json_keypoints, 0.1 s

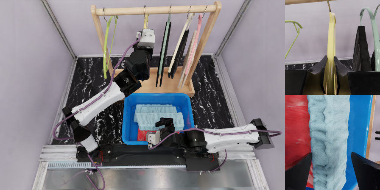R 108 -75 149, 59 55 -59, 71 1 71, 75. L 382 17 475, 99 -6 13, -5 -100 -6, 11. Camera -165 22 957, 50 0 -87, -1 -100 -1
{"right": {"points": [37.7, -140.6, 220.4, 74.4, -75.1, 115.4, 141.7, -74.1, 182.7]}, "left": {"points": [263.3, 23.3, 458.6, 381.3, 1.0, 473.8, 382.8, 32.2, 475.5]}}

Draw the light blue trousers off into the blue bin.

{"right": {"points": [20.5, -141.5, 242.2, 59.1, -76.9, 137.2, 125.2, -75.3, 206.0]}, "left": {"points": [262.6, 24.1, 460.0, 380.9, 7.9, 475.8, 381.8, 27.9, 476.9]}}
